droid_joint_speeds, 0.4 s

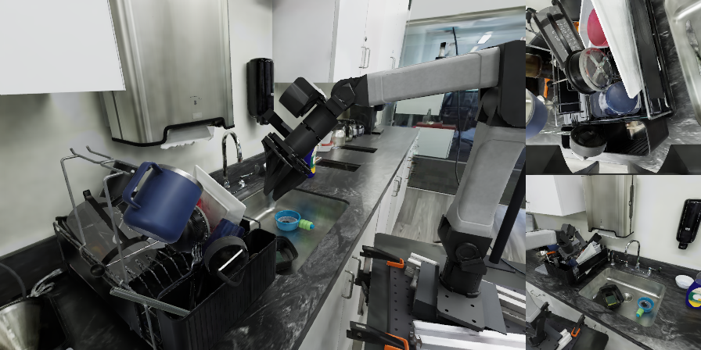R joints 13 87 76 -38 -20 41, 351 171 403, 52 47 -71, -16 -77 -62, 31. Camera 97 573 620, 53 -77 -35, -82 -57 -1

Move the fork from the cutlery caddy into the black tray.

[0.46, 0.53, 0.47, -0.04, 0.32, 0.73, 0.59]
